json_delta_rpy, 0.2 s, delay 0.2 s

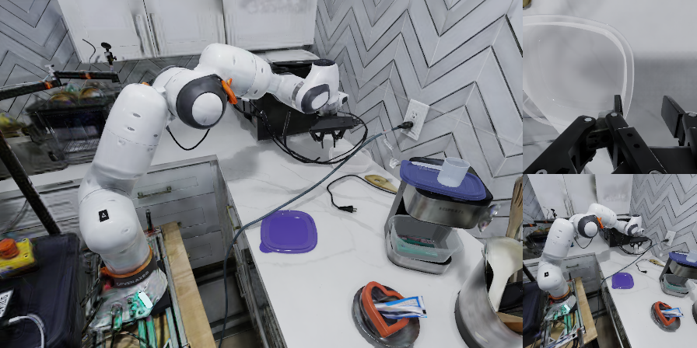R 774 140 99, 28 8 -96, -80 57 -19, 42. Camera 139 -568 602, 35 74 -57, 90 -44 -2

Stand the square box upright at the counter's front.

{"arm": {"position": {"x": 0.3, "y": 0.2, "z": -0.5}}}
